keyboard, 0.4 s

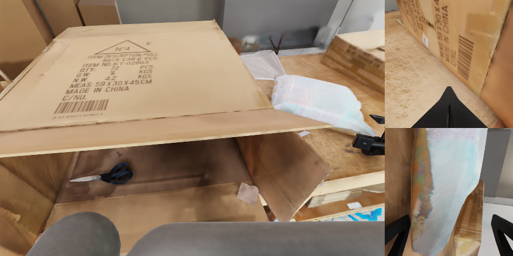R 613 484 470, 1 28 96, 1 -96 28, 89. L -493 432 201, 49 26 83, 86 -1 -50, 0. Base. Camera 541, -1 71 70, 100 1 0

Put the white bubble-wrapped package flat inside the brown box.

R> d1 r1 w12
